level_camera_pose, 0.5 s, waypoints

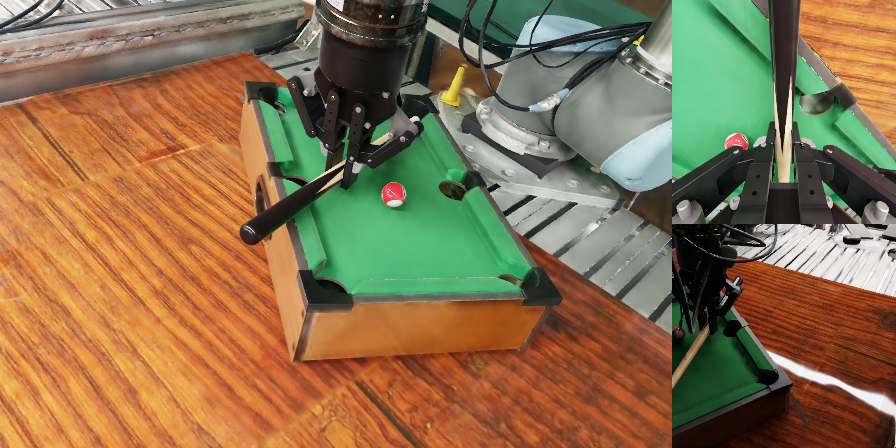R 83 354 541, 8 99 13, -86 0 52, 15. Camera 441, 13 61 78, 98 -21 0
R521589385508599513414500552015

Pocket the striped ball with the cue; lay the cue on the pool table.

R520581383507599512416500554000
